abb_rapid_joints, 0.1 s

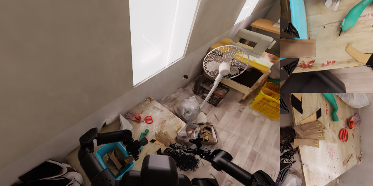R joints 15 -89 19 -119 -65 10 5, 410 -295 234, 57 47 -67, 64 -77 0, 88. L joints -82 48 -97 -118 140 68 64, 278 139 232, 0 -1 -100, -79 -61 1, 41. Camera -62 69 1410, 66 4 -75, 6 -100 0
T_ROB_R: MoveAbsJ [14.9,-89.2,18.9,-118.9,-64.9,9.9,5.2], vmax, fine, tool0;
T_ROB_R: g_MoveTo 88.3;
T_ROB_L: MoveAbsJ [-81.7,47.6,-96.9,-118.4,139.5,67.6,63.7], vmax, fine, tool0;
T_ROB_L: g_MoveTo 40.6;

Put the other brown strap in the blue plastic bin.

T_ROB_R: g_MoveTo 87.6;
T_ROB_L: MoveAbsJ [-81.2,50.0,-96.2,-119.1,137.8,69.2,62.1], vmax, fine, tool0;
T_ROB_L: g_MoveTo 0.0;
